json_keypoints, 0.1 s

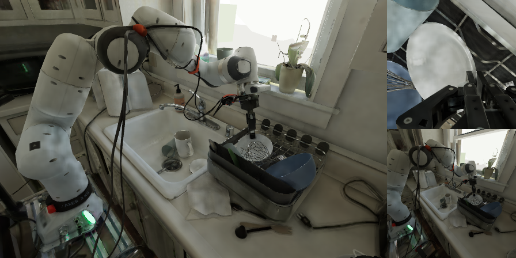R 629 -297 125, -18 -40 -90, 79 48 -37, 5. Camera 4 -594 575, 58 61 -54, 72 -69 0
{"arm": {"points": [650.7, -249.2, 232.5, 618.8, -302.9, 129.3, 638.7, -290.7, 119.8]}}

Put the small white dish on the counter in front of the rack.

{"arm": {"points": [666.2, -234.4, 301.0, 635.6, -289.0, 198.1, 651.1, -278.8, 190.1]}}
